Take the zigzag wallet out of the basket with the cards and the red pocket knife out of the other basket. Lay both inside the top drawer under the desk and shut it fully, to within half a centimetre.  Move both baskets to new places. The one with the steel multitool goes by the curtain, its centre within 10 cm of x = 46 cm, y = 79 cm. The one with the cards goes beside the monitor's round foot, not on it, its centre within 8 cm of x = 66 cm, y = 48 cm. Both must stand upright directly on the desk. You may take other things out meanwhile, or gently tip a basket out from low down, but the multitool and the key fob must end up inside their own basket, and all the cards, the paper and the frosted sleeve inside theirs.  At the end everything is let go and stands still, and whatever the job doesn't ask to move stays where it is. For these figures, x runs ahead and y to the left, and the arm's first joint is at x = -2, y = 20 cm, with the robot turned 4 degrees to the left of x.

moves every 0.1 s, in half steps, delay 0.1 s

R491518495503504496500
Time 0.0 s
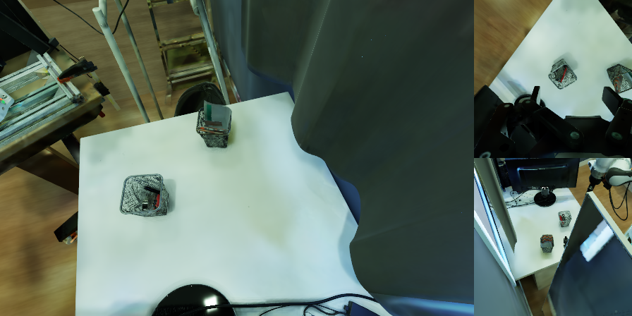C562 R408557311514599492554499584088e296468372

R481536490509506491500
R461576479520514481500
R441608467527520472500
R424632461532524466500
R416644458533526461500
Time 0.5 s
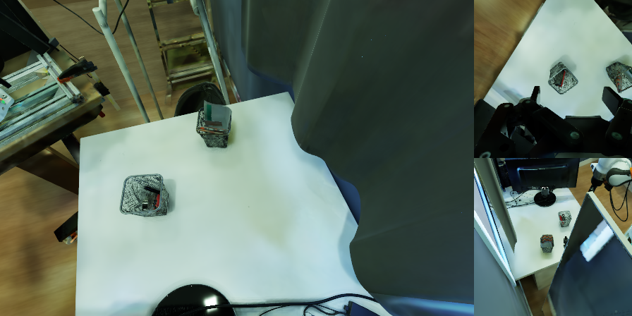C562 R403567308521598501559487579088e295468370

R414648461535528459500
R419650462535528461500
R420650460534528463500
R421652454534528465500
R423654447532528468500
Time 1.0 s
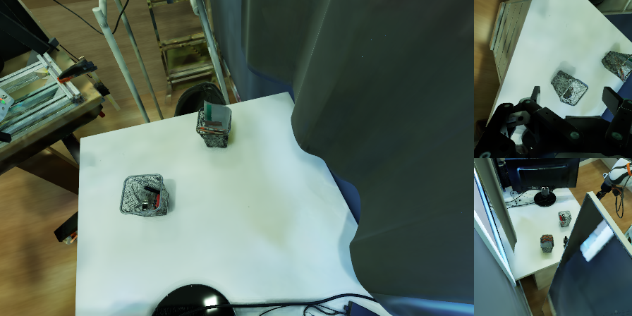C562 R388594302548586519564451559088e296467357

R421658438530528468500
R423662431530526470500
R425666419530526470500
R433684418530526470500e813670286
R428712429537526471500e768740246
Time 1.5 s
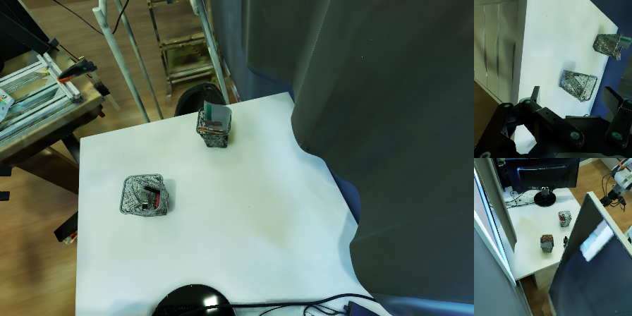C562 R377615296573564524556424533088e321470334

R434750458535516475500e710786235
R438782492536508479500e648818243
R463796527534500482500
R489792552532496482500
R506756562528494482500
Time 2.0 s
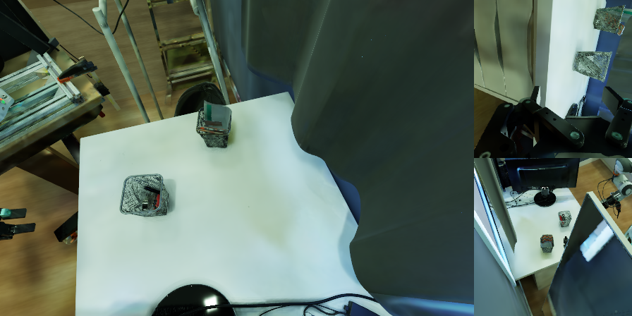C562 R374643284587545522541411519088e349501301

R528704547519496477500
R538636513509498477500
R539586489503498479500e476616467
R527542476500500486500e475562477
R519514471498502488500
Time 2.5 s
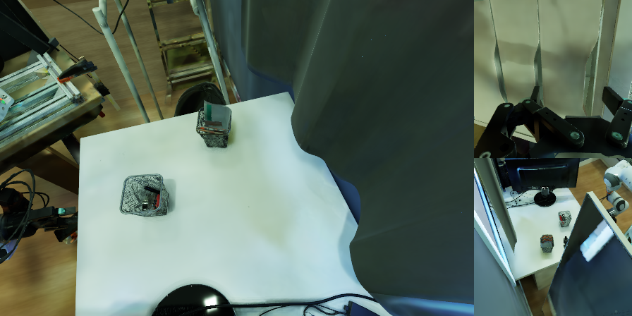C562 R377677295589534530533406509088e353539287

R509498477499504492500
R506492483499502494500
R505492489499502494500
R505492491501502494500
R503492492
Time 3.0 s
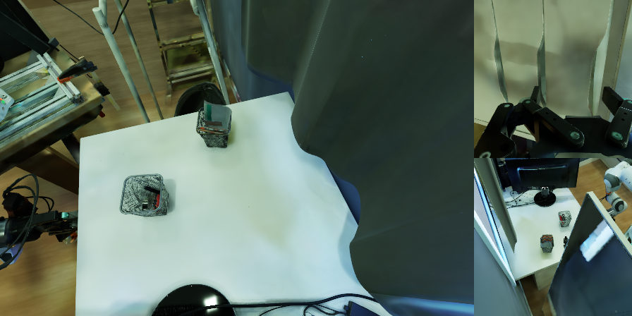C562 R378678293590533529531406509088e352542285

R501494496
hold
hold
hold
hold
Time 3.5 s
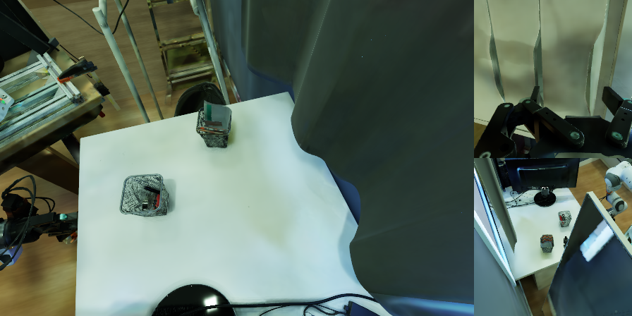C562 R378677292591531528529405509088e350542284

hold
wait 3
R509518509
R521536520
R535536522
R543532521
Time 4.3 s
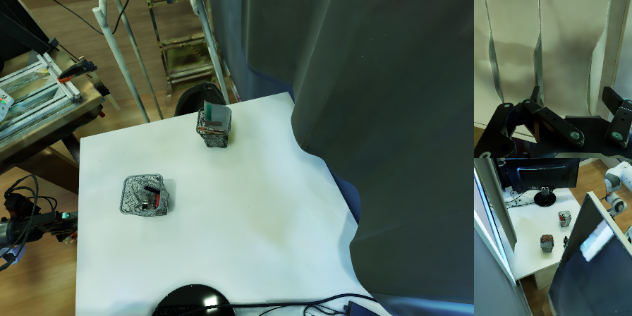C562 R380678293591529529528404508088e350544285

R546526514
R546522510495502505500
R543518507495502507500
R539518507495502507500
R531516504495502509500
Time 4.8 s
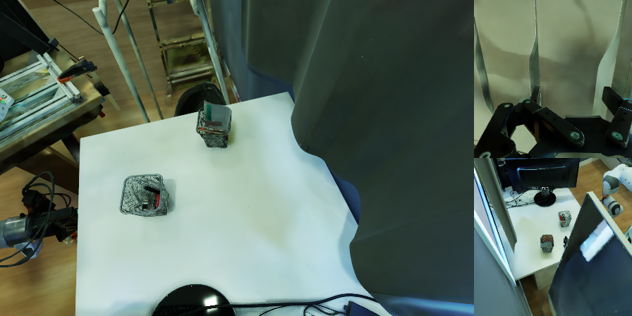C562 R388681297591527530526404507088e353546286

R522516501495502509500
R518520500497502506500
R516528498497502504500
R510536497497502504500
R501546496497502506500
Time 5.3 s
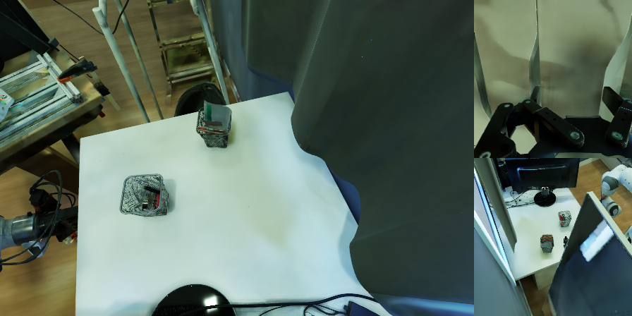C562 R391683298591528530527404508087e354547287

R489546491497504506500
R478548489497504508500
R466548484497504508500
R453548480497502508500e474528487
R436546474494502515500e474518485
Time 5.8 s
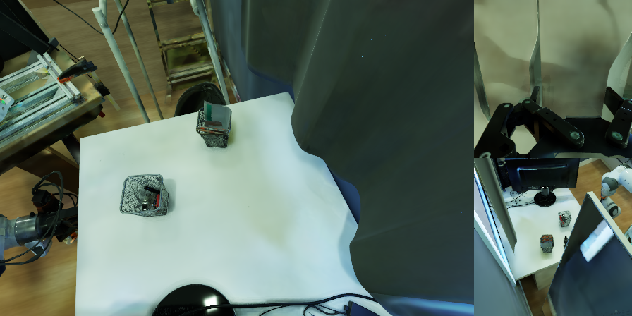C562 R392683298592526530525403508088e354549287

R420546470492502519500
R405542464491504525500
R394540461490504532500
R384538458487504538500
R378536457485504542500
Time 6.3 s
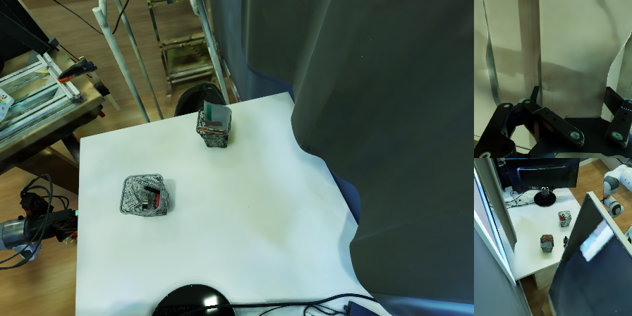C562 R383683296591528531527404508088e351548285

R371532454484504546500
R367530455482502551500
R365528453483502555500
R363526453483502555500e505444507
R365524453483502555500e505446509
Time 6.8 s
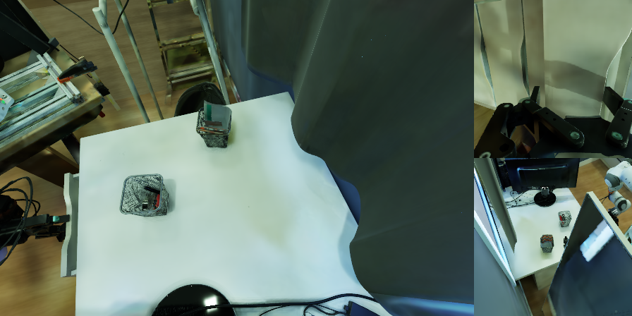C562 R365683290585544528542410513088e350542284

R365522455483502555500
R371522456485502552500
R378522459484502550500
R395520465487502544500
R409518469489502540500
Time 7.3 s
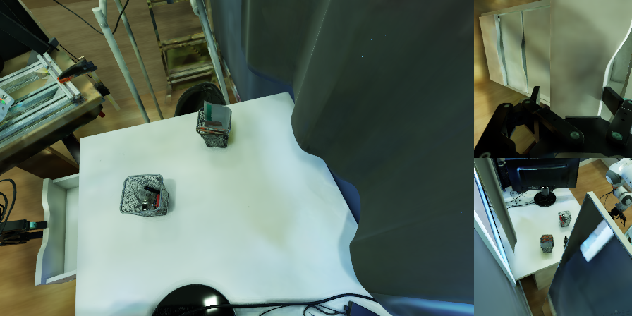C562 R348682284574562524559422519088e350534285

R435512478492502533500
R454504484493502527500
R472490489495502525500
R483476494495502523500
R489454495493504525500e523418539
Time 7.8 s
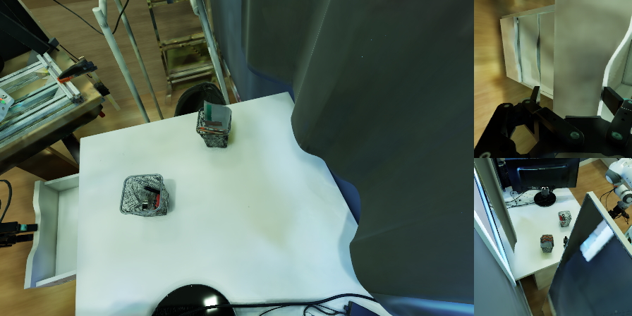C562 R342682282568570523566428522088e352530287

R494434497491504527500e525396551
R500422498491506527500
R504416499491508525500
R504432501492508519500
R501450504494508513500
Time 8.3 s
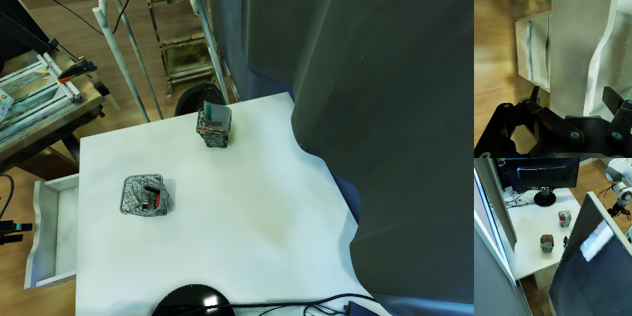C562 R341675281558579521574438526088e356521293

R495468505495508509500
R490480501497508508500
R488484500497508506500
R490486497497508506500
R496484497497506504500
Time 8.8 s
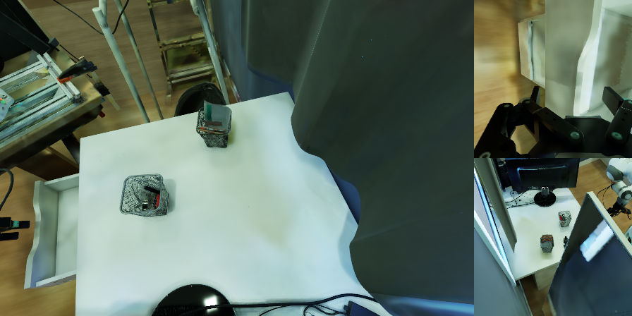C562 R341671282556581520576441526088e357515297

R499486496499504504500
R504490498
R504496499
hold
R498506502
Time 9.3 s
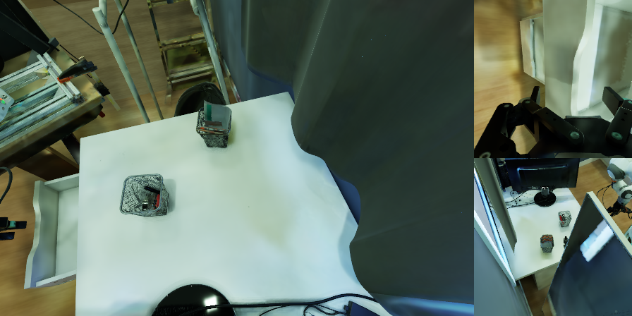C562 R341669282555582517578443524088e357512298

R496506501
R496506499
R496506499
R496506499
R496506499
R498506498
R498506498
R498506498
R500504498
R501504496
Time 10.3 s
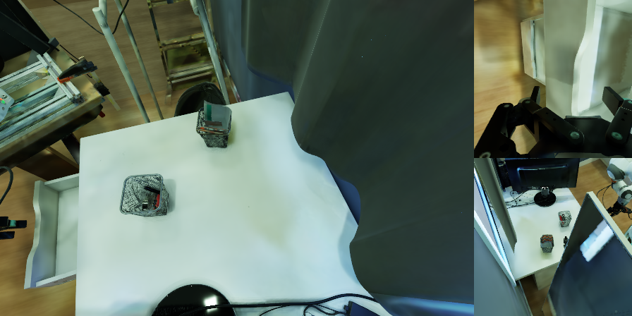C562 R341669282554582518579443524088e357512298

R501502496
hold
hold
hold
hold
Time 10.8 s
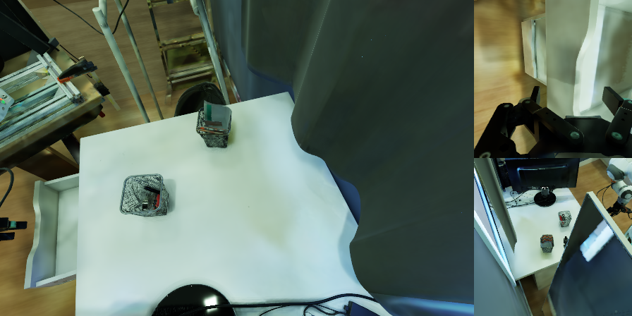C562 R341670281554582518579443525088e358511299

hold
R502498502
R504498501
R504498501
R515478506496494502500
R523458509495490507500
R544416516490478517500
R560376525485466526500
R579342534482460535500
R594322540480458535500
R609324548478458535460
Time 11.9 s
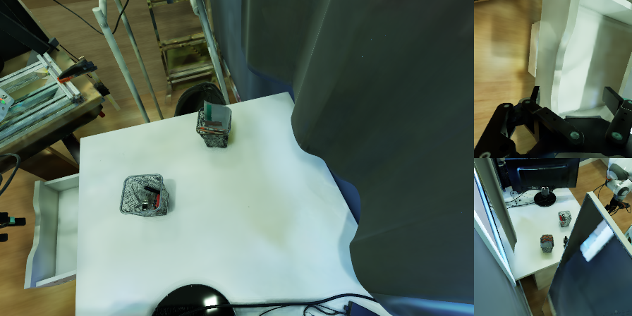C562 R348658281539590520579456542088e360499313

R616334554478458531460
R628358552478452521460e356372619
R635378549479446511460
R643402542480442505460
R645420532480442503469
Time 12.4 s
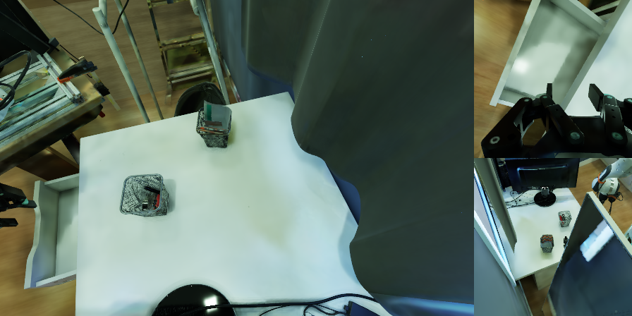C562 R372632287515597517567477571050e347475340

R651436527480440503479
R658446520480440503489
R663452515480440505500
R668456517481440507500
R667462515483438510500
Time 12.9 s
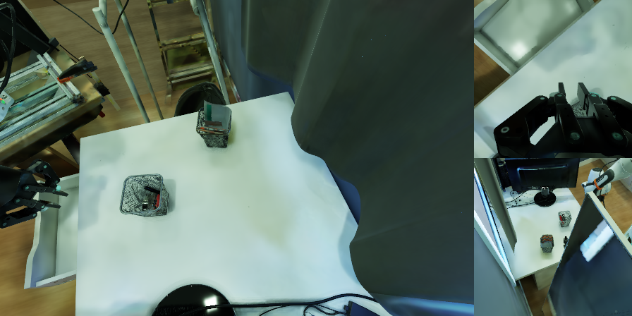C562 R401620292509599511534487593024e343472346

R669468513481438512500
R667482511482442514500
R665496509481446512500e600560525
R644524508487460512500e603568515
R624548504491476509500
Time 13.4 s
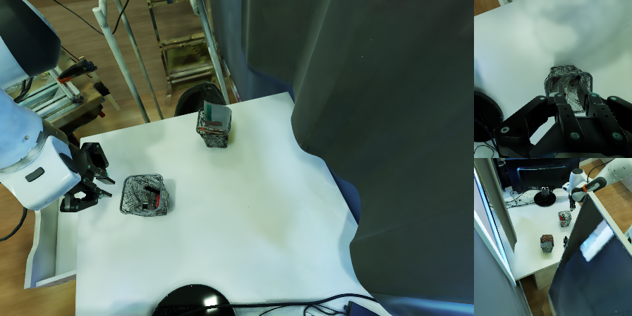C562 R431613295504600503501497600024e354478352

R591554498495486509500
R572552495499492506500
R550536500
R535518504
R523506507
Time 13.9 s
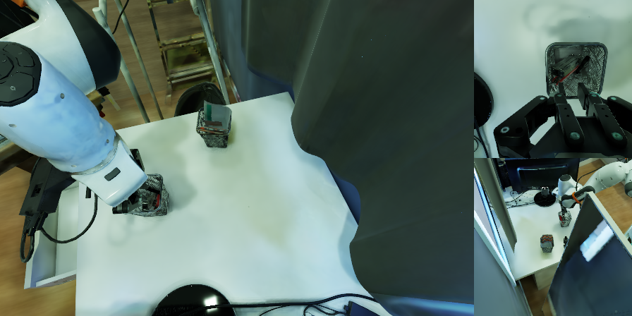C562 R445621295500600499494501600024e367487353

R518498512
R516496514
R514496514
R512498513
R507500507
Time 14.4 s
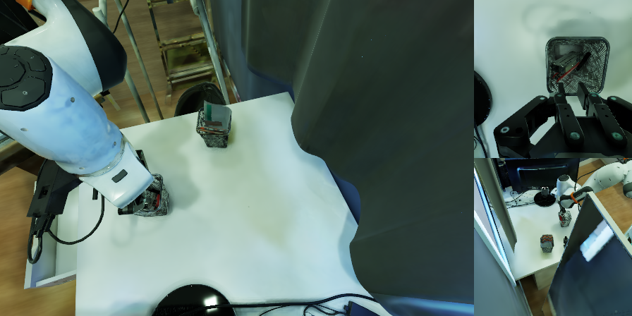C562 R447621295500600500493500600024e368489352

R502502504
hold
hold
hold
hold
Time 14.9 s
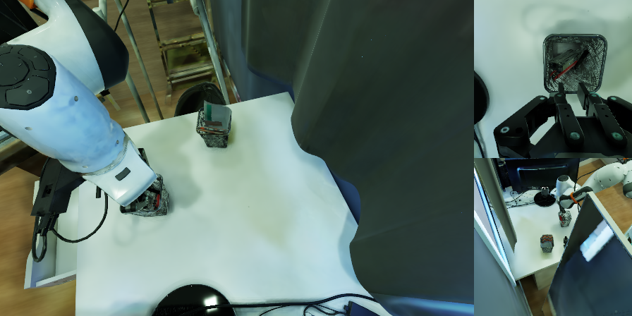C562 R447621296500600501492499600024e369489352

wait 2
R502516498
R503536496
R503550496
R503560492
R505558489
R507554489494498497500
R509536489494498497500
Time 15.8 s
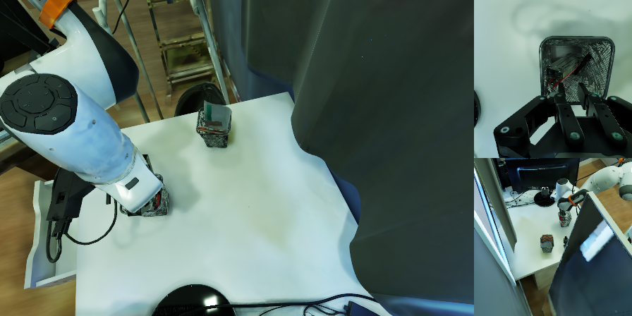C562 R446630296498600503492497600024e372493351

R509520491494498497500
R509506491496498497500
R509498491495500495500
R505498491495510495500
R501498492495518495500
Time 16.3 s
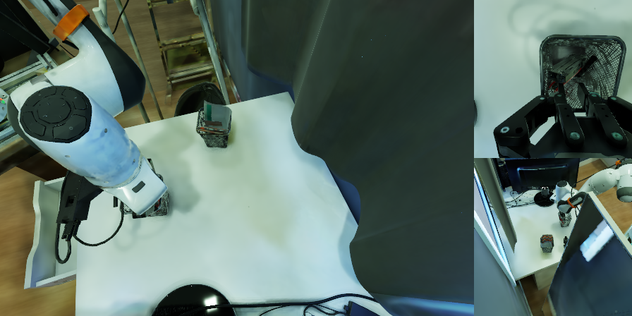C562 R447633296498600502492498600024e374496351

R493500493496538497500
R485500492496554499500
R477500491496564501500
R473500491494570501500
R471498494494572503500
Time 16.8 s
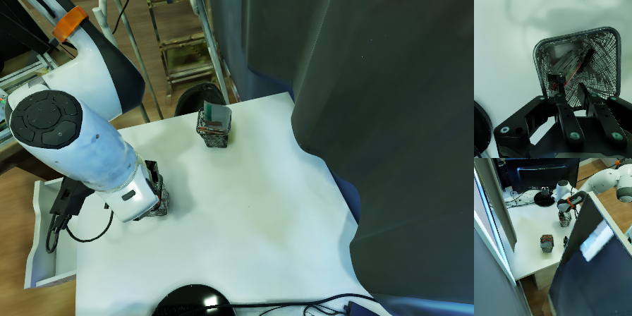C562 R447633295500600502517497599024e374496352

R469498498494572503500e492490519
R469498498494566503500e492490517
R471498498496560502500
R473494497496548501500
R475494497496538501500
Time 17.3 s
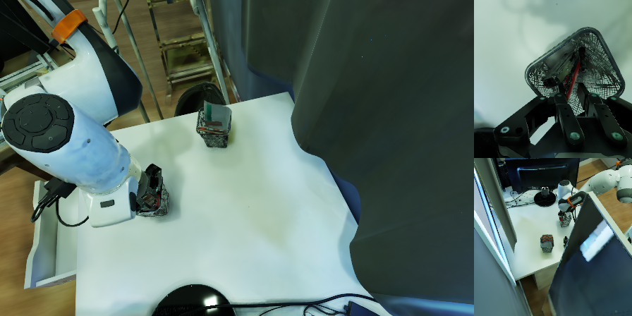C562 R444634294500600502553498585024e375496353

R478494501494526501500
R480494503494516501500
R482494502494510501500
R484494502496508501500
R486488500489508493500
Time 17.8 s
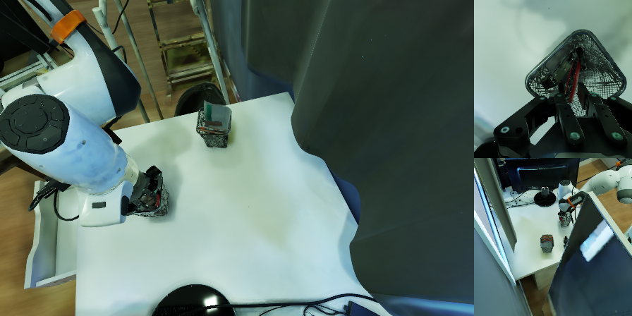C562 R443634294500600502562498578024e374496354

R488482500484508486500
R493480505477508475500
R497478510471506465500
R497480510471504463500
R495484511473502465500
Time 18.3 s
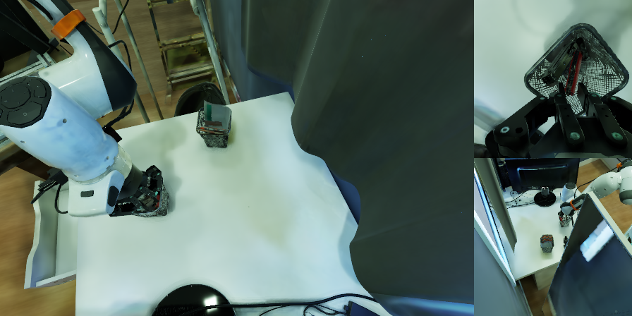C562 R445633292513599489566500575024e373494357

R491486509478500473500
R493486505483498478500
R492484501490498487500
R492482499495498493500
R494480499
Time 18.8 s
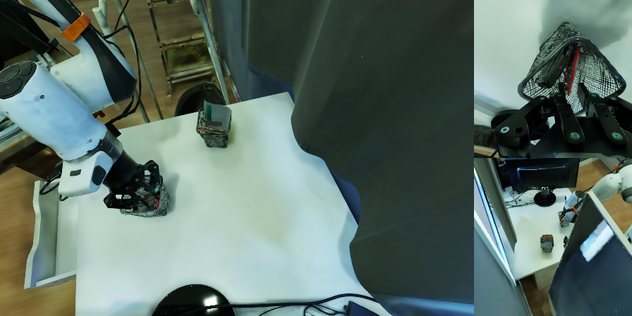C562 R446634293527593476568499574024e372493355

R494482503
R493484507
R493486507
R493488507
R493490505
